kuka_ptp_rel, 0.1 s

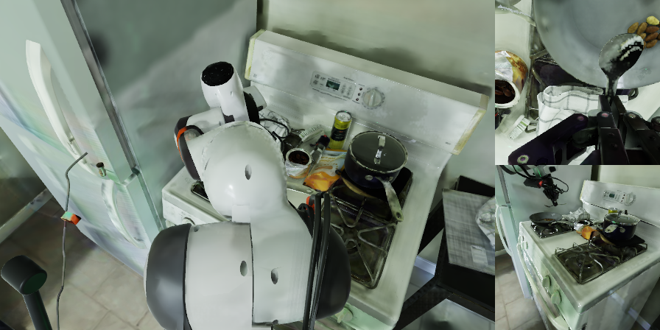R joints 18 11 14 -110 -19 140 34, 601 330 160, 37 4 -93, -16 99 -2, 8. Camera 6 -5 853, 57 30 -76, 47 -88 0

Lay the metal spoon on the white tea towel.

PTP_REL {A1 -1.61, A2 3.30, A3 0.95, A4 4.54, A5 1.47, A6 -0.91, A7 -6.40}
GRIP(0.0)
